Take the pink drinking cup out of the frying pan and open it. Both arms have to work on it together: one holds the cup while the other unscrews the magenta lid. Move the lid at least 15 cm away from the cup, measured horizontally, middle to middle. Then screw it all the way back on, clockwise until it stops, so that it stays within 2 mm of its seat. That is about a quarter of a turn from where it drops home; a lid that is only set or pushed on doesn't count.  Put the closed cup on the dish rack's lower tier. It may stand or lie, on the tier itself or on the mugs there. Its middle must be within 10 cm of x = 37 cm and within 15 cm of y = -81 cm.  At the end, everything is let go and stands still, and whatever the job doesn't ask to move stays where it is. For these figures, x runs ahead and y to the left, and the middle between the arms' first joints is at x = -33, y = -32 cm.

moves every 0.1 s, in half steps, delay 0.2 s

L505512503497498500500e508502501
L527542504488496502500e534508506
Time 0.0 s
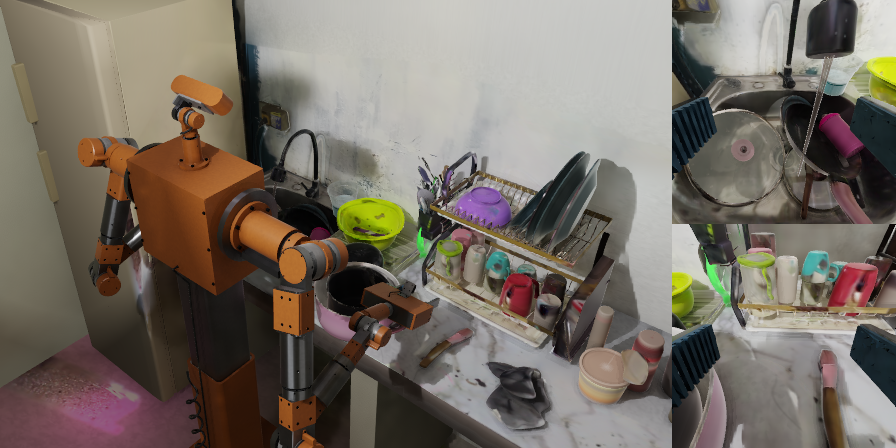C534 R556785588560534573577499437088e475785470 L422785727562535570575498434088e330796626

L549578506477492506500e563512513
L573602506470486507500e592514519
L594610500465484508500e613512523
L610608488464484510500e628504528
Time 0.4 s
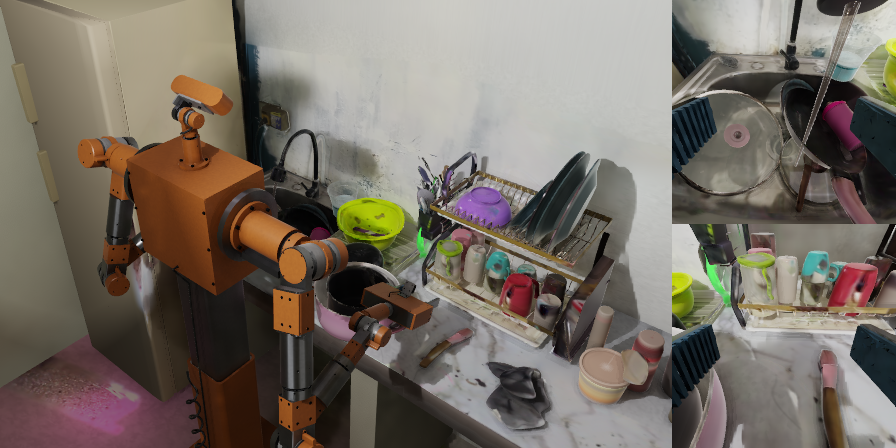C534 R556785588560534573577499437088e474785470 L429800729554549568580493441088e340797628

L620594481466482513500e638494531
L622570471470482514500e639484532
L619546465476484515500e634474529
L610520466483486514500e620468525
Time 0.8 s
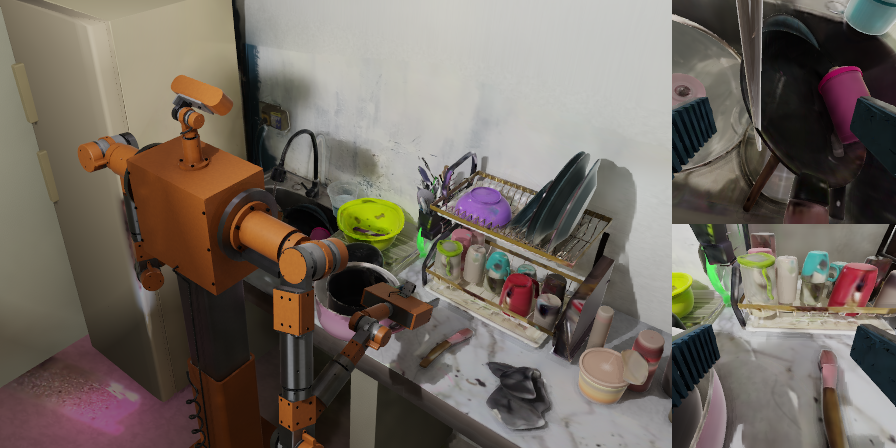C534 R556785588560534573577499437088e474785470 L450822726538570560589489456088e365797634

L591502468490488513500e600468520
L570492475495492509500e574472514
L546492483e545482507
L522494492e517492501
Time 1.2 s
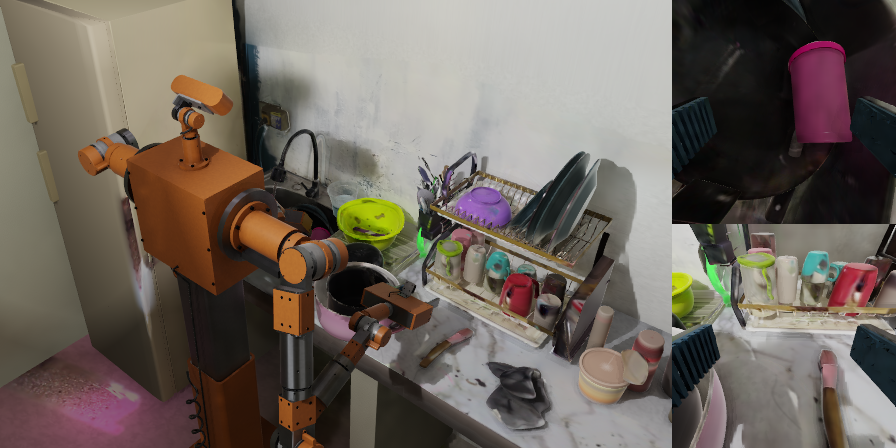C534 R556785588560534573577499437088e474785470 L468825720524579557594496466088e385792638

L510496494
L509498495
L509500495
L506500495
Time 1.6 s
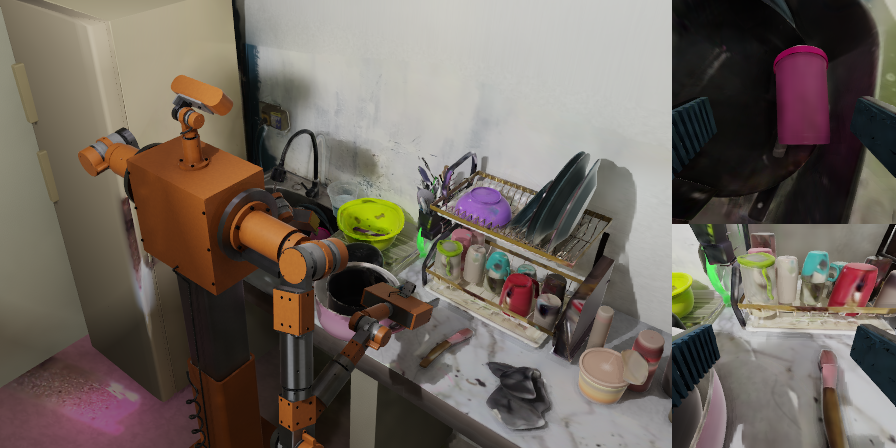C534 R556785588560534573577499437088e474785470 L470824720524579557594496466088e390790640

L506498495
L506498498
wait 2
L507510502494500502500
L512518505487500503500
L515520508485502504493
L516518510485502504493
L516520510484500503500
L515516508487500503500
